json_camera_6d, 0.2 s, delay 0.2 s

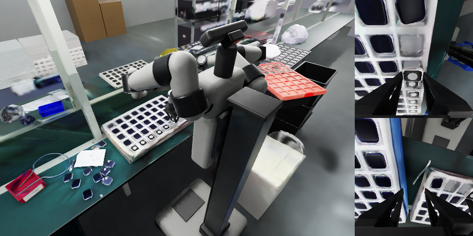R 121 -112 1174, 0 76 65, -53 55 -64, 49. L -22 8 1094, 0 77 64, 69 46 -56, 43. Camera 791, 0 -77 -64
{"right": {"position": [0.121, -0.112, 1.174], "rotation": [0.845, 0.345, -0.408, -0.534, 0.551, -0.641], "gripper": 0.049}, "left": {"position": [-0.022, 0.008, 1.094], "rotation": [0.727, -0.442, 0.526, 0.686, 0.464, -0.560], "gripper": 0.043}}

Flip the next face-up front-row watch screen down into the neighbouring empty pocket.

{"right": {"position": [0.121, -0.112, 1.174], "rotation": [0.844, 0.345, -0.409, -0.536, 0.549, -0.642], "gripper": 0.050}, "left": {"position": [-0.024, 0.015, 1.099], "rotation": [0.728, -0.443, 0.523, 0.685, 0.466, -0.559], "gripper": 0.000}}
